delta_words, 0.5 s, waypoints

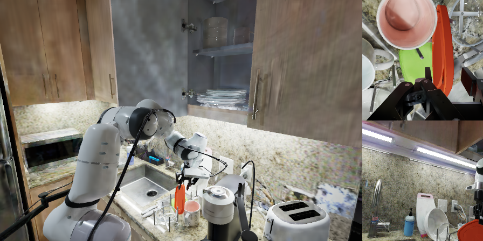R 13 615 962, -27 96 11, -95 -24 -22, 45. Camera 800, 0 22 98, 100 0 0

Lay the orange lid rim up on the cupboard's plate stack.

R up 2 near 1 tipaway 0 open 1
